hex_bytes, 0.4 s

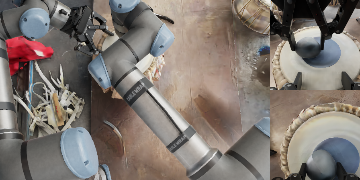R -23 1053 448, 1 100 4, -34 5 -94, 54. L -92 1068 446, 75 62 -23, -34 6 -94, 70. Camera 1368, 0 97 26, 100 0 0

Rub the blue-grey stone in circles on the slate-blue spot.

7F77F48018067F4800D5D80080080080080080033D
